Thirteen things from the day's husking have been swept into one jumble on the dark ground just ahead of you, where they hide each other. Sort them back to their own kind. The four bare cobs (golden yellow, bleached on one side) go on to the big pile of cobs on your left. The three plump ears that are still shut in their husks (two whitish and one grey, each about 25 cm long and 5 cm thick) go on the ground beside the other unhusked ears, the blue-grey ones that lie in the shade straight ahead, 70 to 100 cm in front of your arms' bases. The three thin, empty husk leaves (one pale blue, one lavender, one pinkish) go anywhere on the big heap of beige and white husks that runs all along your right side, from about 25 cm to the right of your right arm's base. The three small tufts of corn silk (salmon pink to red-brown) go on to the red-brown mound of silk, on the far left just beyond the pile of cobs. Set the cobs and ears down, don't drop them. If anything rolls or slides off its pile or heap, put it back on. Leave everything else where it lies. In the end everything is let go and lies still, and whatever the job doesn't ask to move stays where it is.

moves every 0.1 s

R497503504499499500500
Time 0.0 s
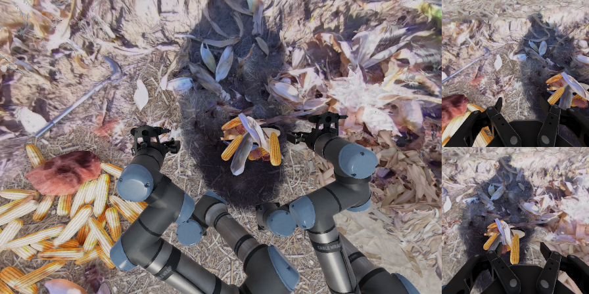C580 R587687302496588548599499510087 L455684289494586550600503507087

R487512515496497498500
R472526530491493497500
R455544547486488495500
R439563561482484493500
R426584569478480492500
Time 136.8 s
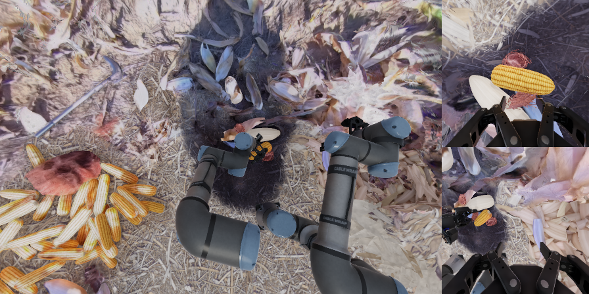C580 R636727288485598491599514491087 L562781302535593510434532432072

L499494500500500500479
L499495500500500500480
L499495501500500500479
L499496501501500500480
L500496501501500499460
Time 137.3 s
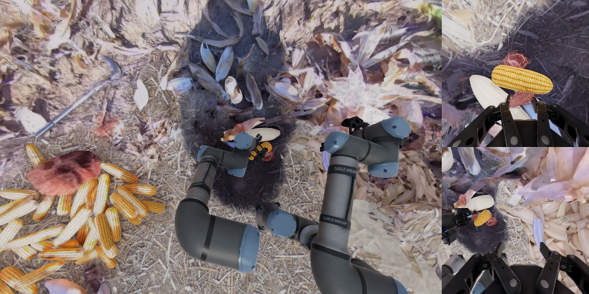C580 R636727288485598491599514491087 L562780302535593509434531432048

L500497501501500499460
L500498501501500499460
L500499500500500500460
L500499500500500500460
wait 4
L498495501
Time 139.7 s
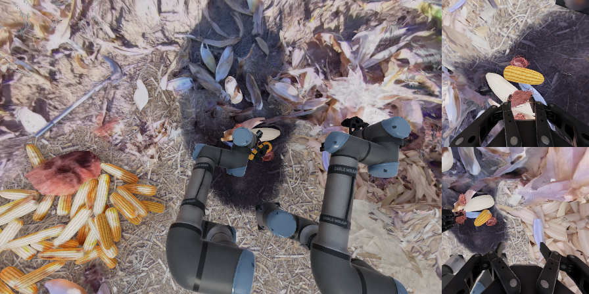C580 R636727288485598491599514491087 L558760302535593510434532432044

L500475500
L500475501
L500476501
L500476501
L500476500
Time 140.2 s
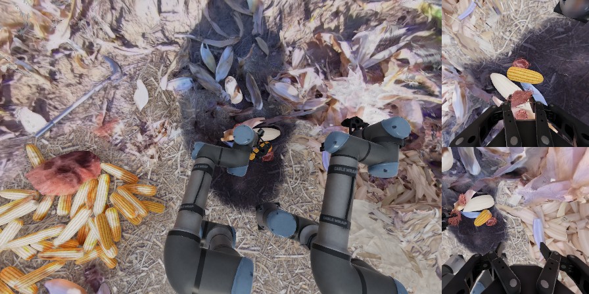C580 R636727288485598491599514491087 L558753302535593510434532432043

L500476500
L500476500
L500475500
L500476500
L500482500
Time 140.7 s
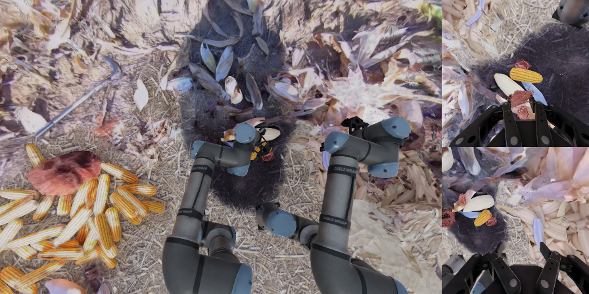C580 R636727288485598491599514491087 L558746302535593510434532432043

L500488500
L500493500
L500497501
hold
hold
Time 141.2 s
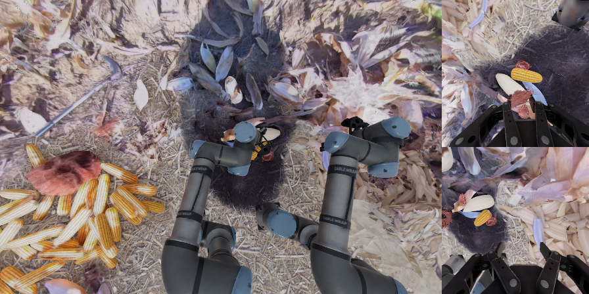C580 R636727288485598491599514491087 L558743302535593510434532432043

hold
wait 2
L496501504500498500490
L483500517498493502490
L462498537496485503490
L433496560493474506490
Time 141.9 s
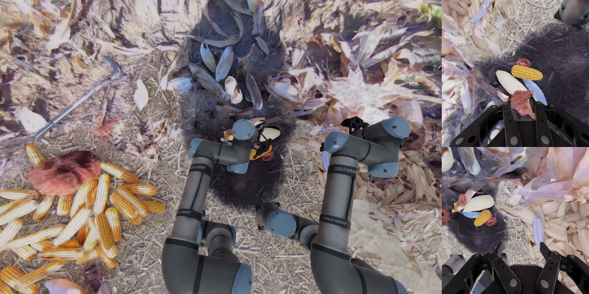C580 R636727288485598491599514491087 L554743306534594511438531428043

L400494581490463508490
L413495568492468507490
L385494577490461508490
L411495555492470506490
L376494564490461507490
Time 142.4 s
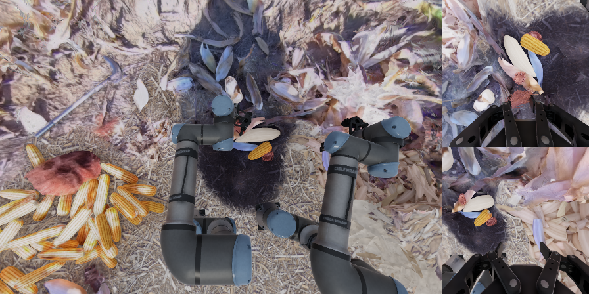C580 R636727288485598491599514491087 L526741328523597512465519408043

L402495547492470505490
L360493553489458507490
L389495539492467506490
L344493540489455507490
L377495527491465506490
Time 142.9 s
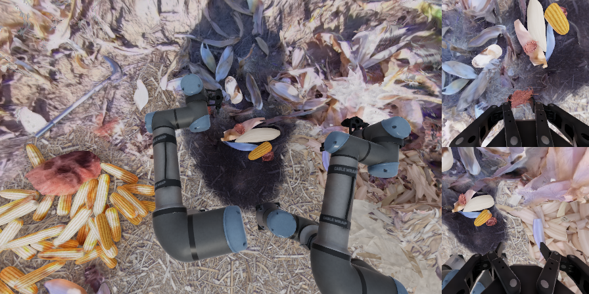C580 R636727288485598491599514491087 L489740343512599509502509400043

L331493522488454507490
L368495512490464506490
L323493500487452507490
L362495495490463506490
L397496493493472504490
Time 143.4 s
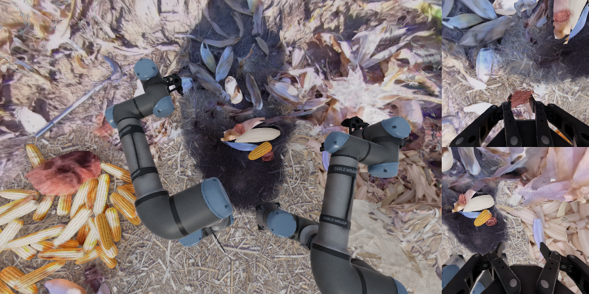C580 R636727288485598491599514491087 L444738346503600501543500410043

L361495478490463506490
L392496480492471504490
L341494457488457506490
L374495462490466505490
L404496468493474504490
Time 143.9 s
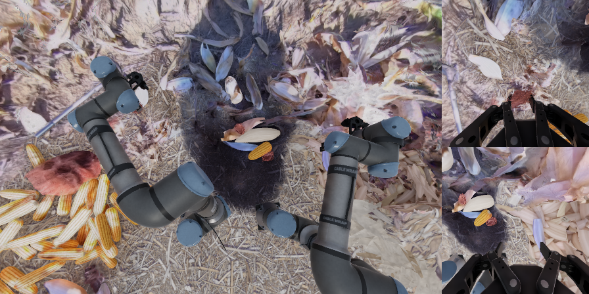C580 R636727288485598491599514491087 L406737339500600492572495430043

L375495445490465505490
L404496455492473504490
L364494423489460505490
L393496436491468504490
L368495407488460505490
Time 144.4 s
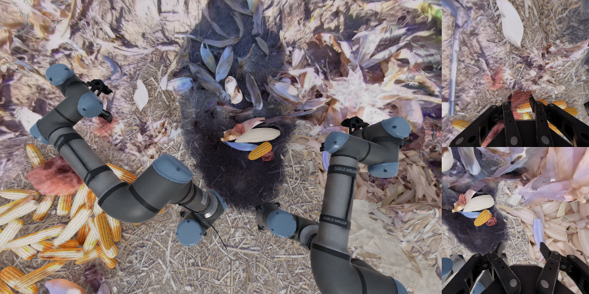C580 R636727288485598491599514491087 L372735322499598483591493459043

L400496426491469504490
L385495400488463505490
L415496422491472504490
L405495401489467504490
L431497423492475503490
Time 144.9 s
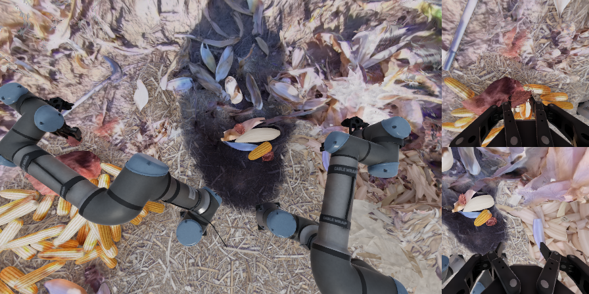C580 R636727288485598491599514491087 L341734297503596473600495492043

L425496408491471503490
L429496403490471503490
L434496404490472503490
L448497419492477503490
L466498444494485502490
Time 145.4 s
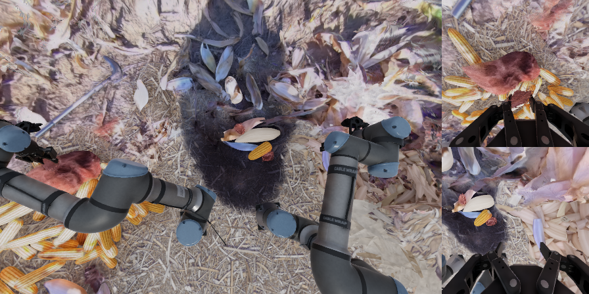C580 R636727288485598491599514491087 L321733270508593465598499521043

L480499466497491501490
L490499482498495500490
L496500491
L498500496
L500500498
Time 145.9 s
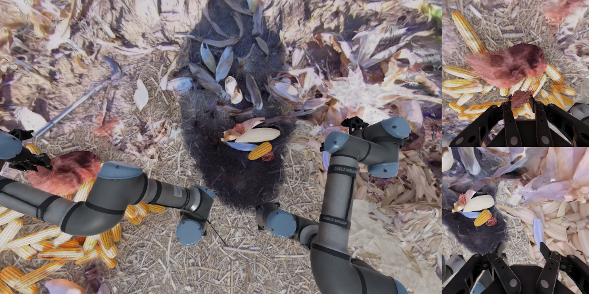C580 R636727288485598491599514491087 L317733264510593464596500526043

hold
hold
L500506500
L500512500
L500517500
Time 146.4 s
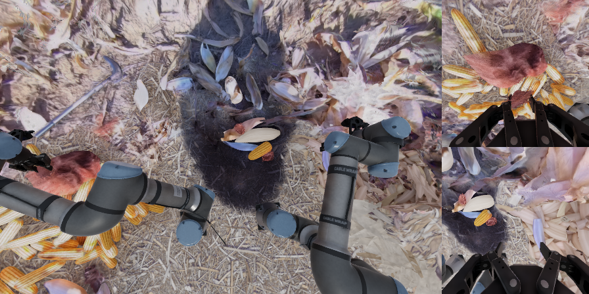C580 R636727288485598491599514491087 L317734263510593464596500527043

L500522500
L500524500
L500525501
L501525501
L501525501
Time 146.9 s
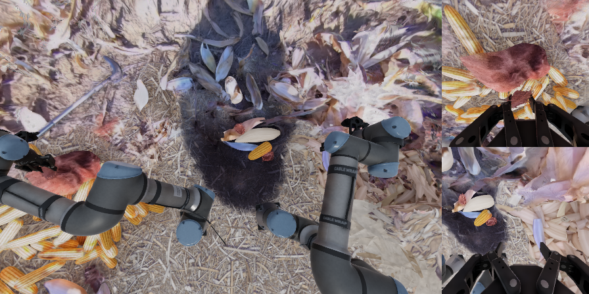C580 R636727288485598491599514491087 L317741263510593464596500527043

L501526501
L501526501
L501526501
L501525501
L501525501
